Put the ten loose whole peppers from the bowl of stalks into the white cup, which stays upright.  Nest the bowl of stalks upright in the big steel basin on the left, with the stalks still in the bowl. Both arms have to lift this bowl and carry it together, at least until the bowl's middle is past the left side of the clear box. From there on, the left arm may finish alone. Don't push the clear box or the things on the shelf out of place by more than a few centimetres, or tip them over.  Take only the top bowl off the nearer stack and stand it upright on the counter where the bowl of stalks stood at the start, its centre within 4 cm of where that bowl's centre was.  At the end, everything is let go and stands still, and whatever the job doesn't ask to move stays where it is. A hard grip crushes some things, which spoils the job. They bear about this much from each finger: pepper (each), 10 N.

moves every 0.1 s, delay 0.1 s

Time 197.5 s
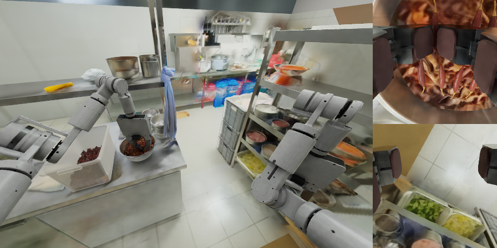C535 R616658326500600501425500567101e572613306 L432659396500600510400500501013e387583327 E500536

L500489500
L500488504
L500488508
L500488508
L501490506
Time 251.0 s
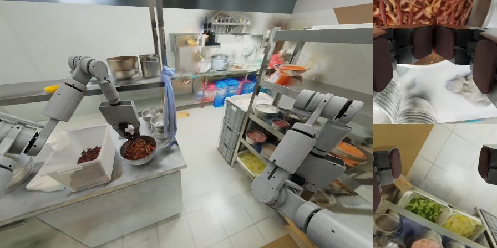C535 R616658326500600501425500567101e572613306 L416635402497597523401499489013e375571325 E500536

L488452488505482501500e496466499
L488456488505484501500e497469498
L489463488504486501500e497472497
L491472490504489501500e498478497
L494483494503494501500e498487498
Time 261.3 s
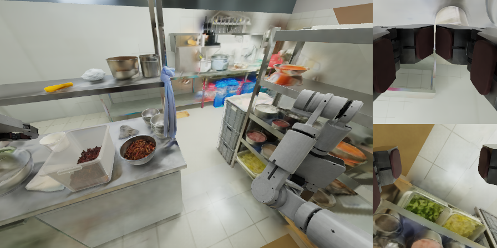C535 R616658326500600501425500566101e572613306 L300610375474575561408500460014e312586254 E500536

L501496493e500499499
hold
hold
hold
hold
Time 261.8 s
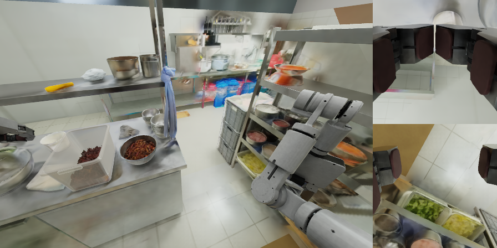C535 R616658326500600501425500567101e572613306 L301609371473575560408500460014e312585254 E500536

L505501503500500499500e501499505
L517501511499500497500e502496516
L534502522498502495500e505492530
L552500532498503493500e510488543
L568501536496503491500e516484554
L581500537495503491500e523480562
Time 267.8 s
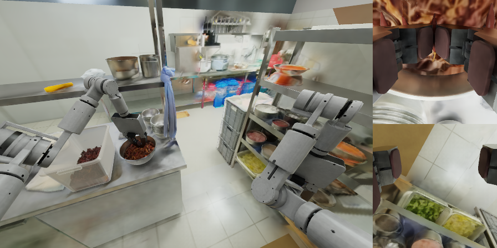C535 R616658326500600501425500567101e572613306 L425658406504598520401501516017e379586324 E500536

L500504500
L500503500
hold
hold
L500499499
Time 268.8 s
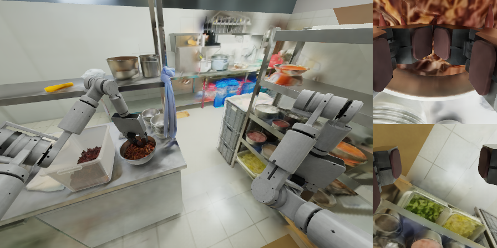C535 R616658326500600501425500567101e572613306 L424658406504598520401501516013e379586325 E500536

L501489504
L501489509
L502488510
L501490508
L501494504
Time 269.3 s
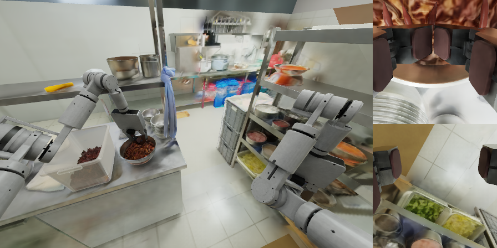C535 R616658326500600501425500567101e572613306 L424653408504598519401501515013e382581326 E500536

hold
hold
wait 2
L499502497499502501515
L499504495499503502515
L499504495499504502500
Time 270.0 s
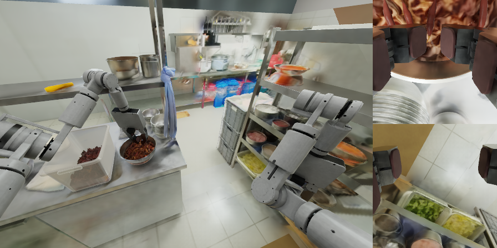C535 R616658326500600501425500567101e572613306 L424652408503598519401500517025e383580326 E500536

L499504495499504502500
L499503495499503502500
L500503496499503501500
L500503497499503501500
L499502497
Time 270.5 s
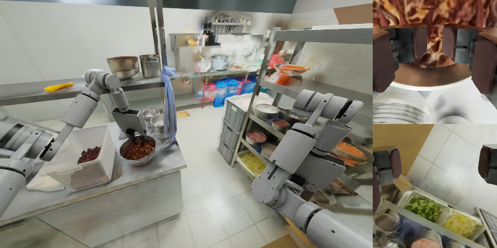C535 R616658326500600501425500567101e572613306 L423653407501599517403497523026e383580326 E500536

L499501497500502501500
L500502499500501501505
L500503500
L500503500
L500503500500500500506
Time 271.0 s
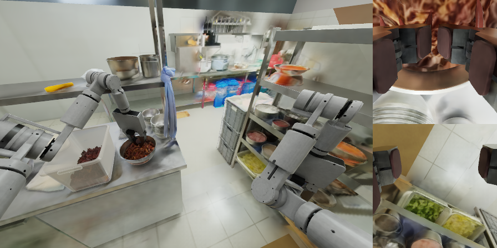C535 R616658326500600501425500567101e572613306 L423654406500599517403496525025e383581326 E500536

L500503500
L500503500
L500502500500500500507
L500503499
L500502500
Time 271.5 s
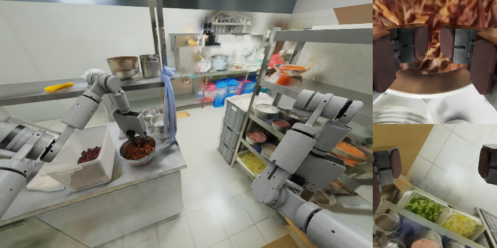C535 R616658326500600501425500567101e572613306 L424656405500599516403496525023e383581326 E500536

L500502500500500500507
L500502500
L500503500
L500503500500500500505
L500502500
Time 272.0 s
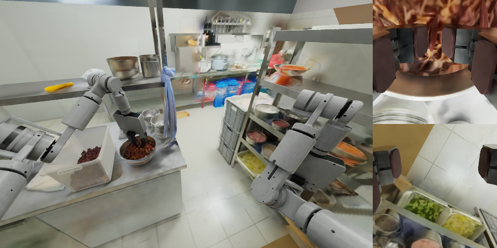C535 R616658326500600501425500567101e572613306 L424657405500599516403496526027e383582326 E500536

hold
hold
hold
hold
hold
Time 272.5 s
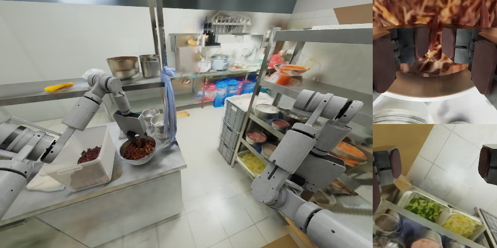C535 R616658326500600501425500567101e572613306 L424657405500599517403496526027e383582326 E500536

hold
hold
hold
hold
hold
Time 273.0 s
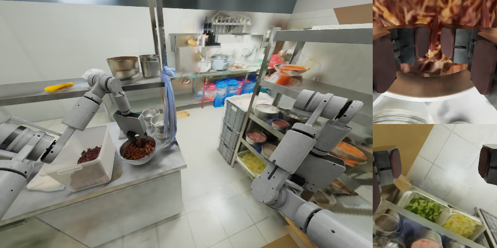C535 R616658326500600501425500567101e572613306 L424657405500599516403496526026e383582326 E500536

hold
hold
hold
hold
hold
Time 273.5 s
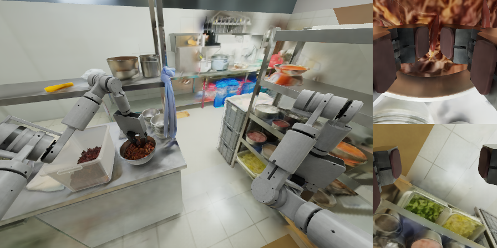C535 R616658326500600501425500567101e572613306 L424657405500599516403496526026e383582326 E500536

hold
hold
hold
hold
hold
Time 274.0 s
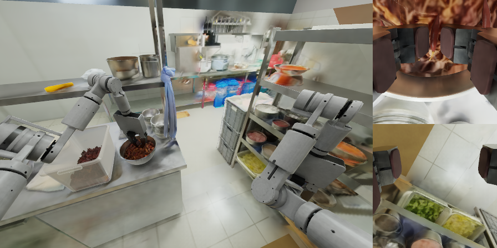C535 R616658326500600501425500567101e572613306 L424657405500599516403496526026e383582326 E500536

hold
hold
hold
hold
hold
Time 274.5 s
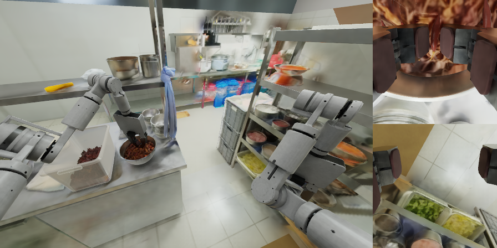C535 R616658326500600501425500567101e572613306 L424657405500599516403496526026e383582326 E500536

hold
hold
hold
hold
hold
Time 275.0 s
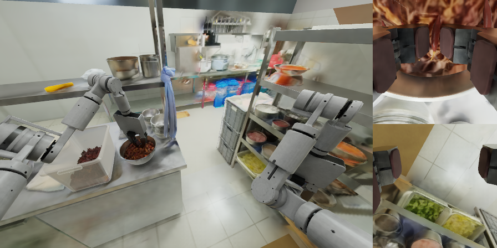C535 R616658326500600501425500567101e572613306 L424657405500599516403496526025e383582326 E500536

hold
hold
hold
hold
hold
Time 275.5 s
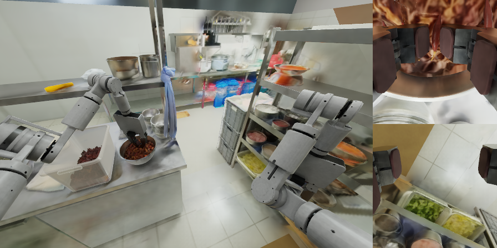C535 R616658326500600501425500567101e572613306 L424657405500599516403496526025e383582326 E500536

hold
hold
hold
hold
hold
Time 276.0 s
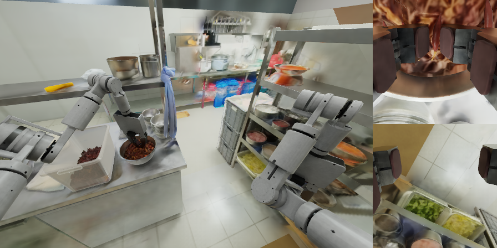C535 R616658326500600501425500567101e572613306 L424657405500599516403496526025e383582326 E500536

hold
hold
hold
hold
hold
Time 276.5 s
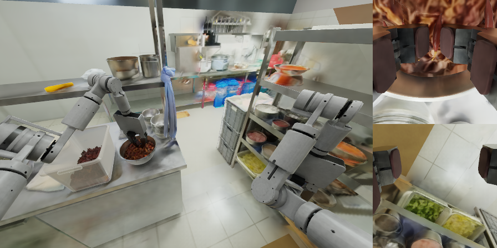C535 R616658326500600501425500567101e572613306 L424657405500599516403496526026e383582326 E500536

hold
L500502498
L501503497
L501504498500500500495
L500504499500500500494
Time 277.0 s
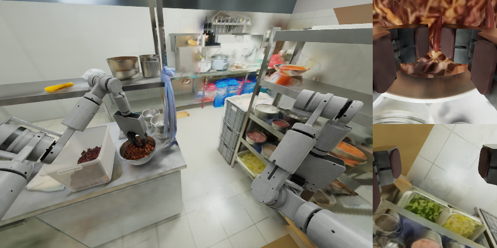C535 R616658326500600501425500567101e572613306 L424658405500599517403496526021e383583326 E500536

L499505500
L500505500500500500495
L500504500500500500494
L500503500
L500502499
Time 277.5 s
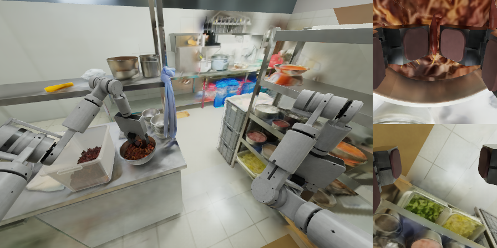C535 R616658326500600501425500567101e572613306 L425659405500599517404496526011e382584326 E500536

hold
L500499500
L500497500
L500496500
L499495500
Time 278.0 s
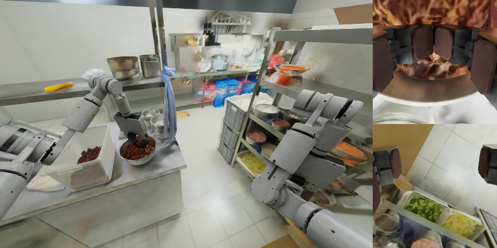C535 R616658326500600501425500567101e572613306 L425659405500598517404496526013e382584326 E500536

L499492500
L500489500
L502489504
L503489508
L504489509
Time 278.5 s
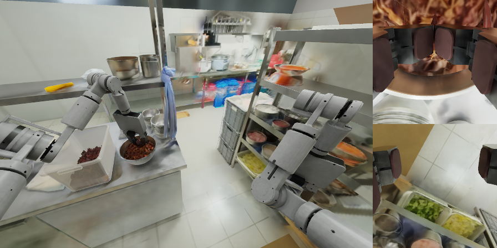C535 R616658326500600501425500567101e572613306 L424655405500599516403496525013e383581326 E500536

L504489509
L502494505
L501498501
L500500500500500500506
hold
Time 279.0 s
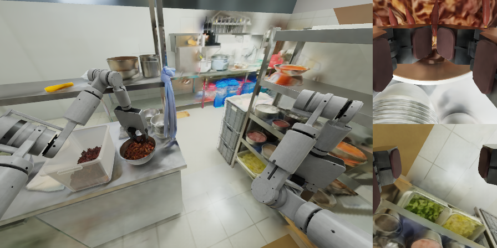C535 R616658326500600501425500567101e572613306 L425652408500599517403496525014e386577327 E500536

hold
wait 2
L499502498500500500515
L498503496500500500515
L498503496
L498504496
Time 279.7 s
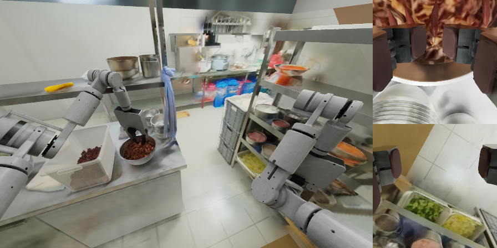C535 R616658326500600501425500567101e572613306 L425652407500599517403495526028e386578327 E500536

L498504496
L498503497
L498503497
L498502497
L499503499
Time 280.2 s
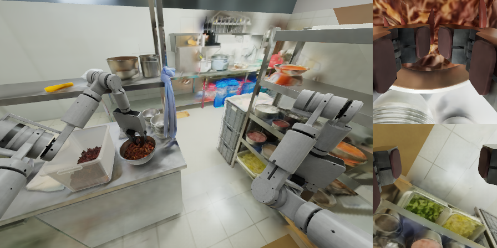C535 R616658326500600501425500567101e572613306 L423654406499599517403495525023e384580327 E500536

L500503500500500500505
L500503500
L500503500
L500503500500500500507
L500503500
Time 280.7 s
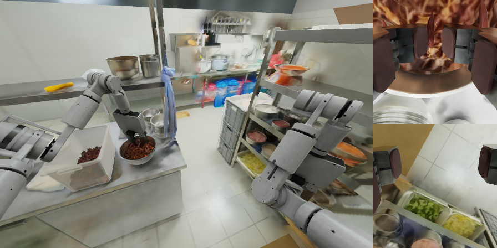C535 R616658326500600501425500567101e572613306 L423655405499599517403495526027e383581326 E500536

L500502500
L500502500500500500507
L500502500
L500502500
L500502500500500500506
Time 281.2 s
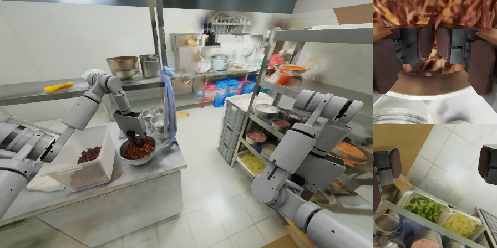C535 R616658326500600501425500567101e572613306 L423656405499599517403495526025e383582326 E500536

L500503500
L500503500
L500502500500500500506
hold
hold
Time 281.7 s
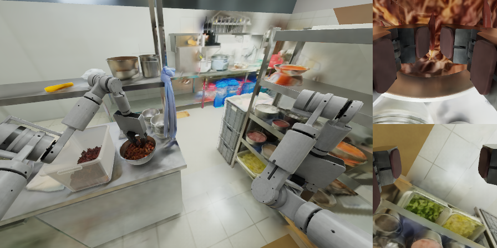C535 R616658326500600501425500567101e572613306 L424657405499599517404495526025e383582326 E500536

hold
hold
hold
hold
hold
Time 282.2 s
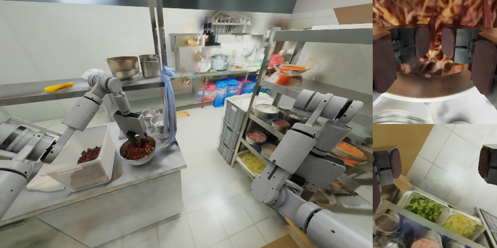C535 R616658326500600501425500567101e572613306 L424657405499599517404495526026e383582326 E500536

hold
hold
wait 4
L501500499
L503500497
L503501498
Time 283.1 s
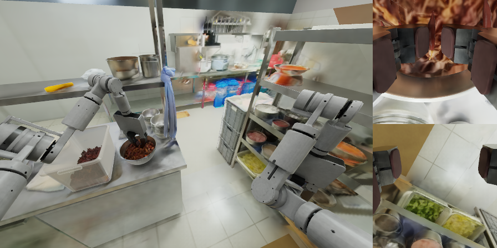C535 R616658326500600501425500567101e572613306 L424657405499599517403495526026e383583326 E500536

L501503499
L500504500499500500496
L500504500
L500505499500500500496
L500506499500500500494
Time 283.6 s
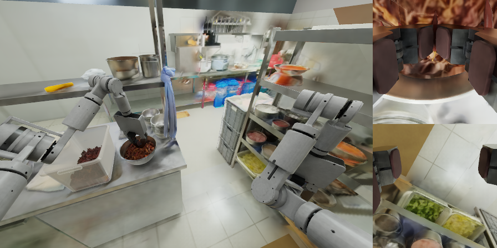C535 R616658326500600501425500567101e572613306 L424658405500599517403496525018e383583326 E500536

L500505500
L500503500
hold
hold
L500499499
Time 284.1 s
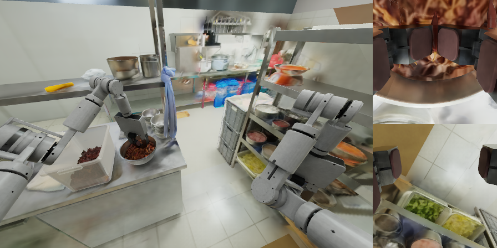C535 R616658326500600501425500567101e572613306 L425659405500599517404496526011e383584326 E500536

L500497499
L501497500
L501497500
L500497500
L500497500
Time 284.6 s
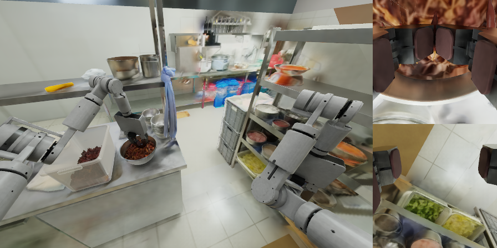C535 R616658326500600501425500567101e572613306 L425658405500599517403496526014e383583326 E500536

L500493500
L500490500
L502489504
L503489507
L504489509
